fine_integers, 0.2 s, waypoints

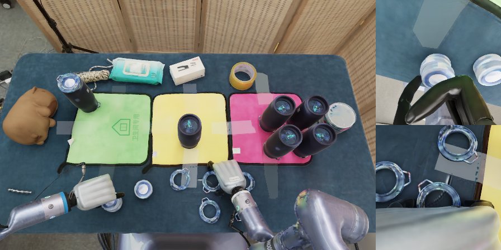R 346 -105 14, -14 44 -89, 96 28 -1, 79, tips -10 84 132, -20 148 143, -27 81 91, -40 84 74, -56 80 64. L 271 236 50, -33 -16 -93, 44 -90 0, 58, tips 19 87 127, 35 134 144, 34 79 85, 49 83 74, 61 81 59. Camera 229 -18 865, 35 1 -94, 3 -100 0
34567,-10462,1403,-16326,-21809,-3897,7865,-1046,8384,13156,-1958,14764,14273,-2655,8106,9064,-3992,8356,7438,-5593,7961,6446,27057,23600,4989,29284,6780,-5645,5776,1915,8717,12706,3523,13421,14363,3390,7884,8489,4889,8261,7444,6111,8134,5898

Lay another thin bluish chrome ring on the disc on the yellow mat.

34492,-10376,1214,-16308,-21785,-3891,8542,-1041,8423,13126,-1959,14760,14273,-2655,8106,9064,-3991,8356,7438,-5593,7961,6446,27036,23564,5616,29288,6780,-5646,3993,1915,8716,12707,3522,13421,14363,3390,7884,8489,4889,8261,7444,6111,8134,5898
